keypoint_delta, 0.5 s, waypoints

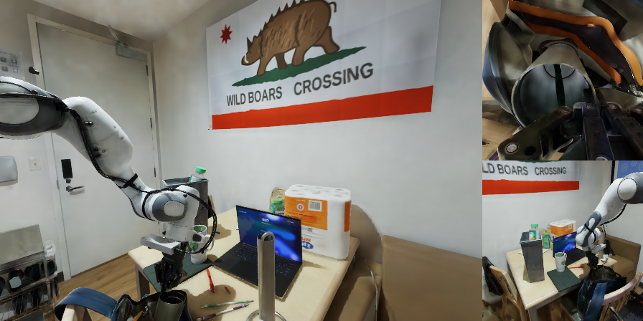R -255 491 557, -19 91 -37, -88 1 47, 5. Camera 582, 0 12 99, 100 2 0

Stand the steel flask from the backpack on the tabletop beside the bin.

R516312544502506514510506508
